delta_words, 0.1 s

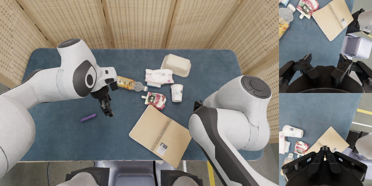R 251 638 142, -7 100 -2, 19 -1 -98, 1. L -122 651 202, 23 93 -30, 26 -36 -90, 85. Camera 857, 1 92 38, 100 -2 0

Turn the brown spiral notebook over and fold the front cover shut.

R left 4 down 34 near 5 tipnear 1 ccw 4 tipleft 3 close 1 L right 40 down 29 away 13 tipnear 6 ccw 7 tipright 3
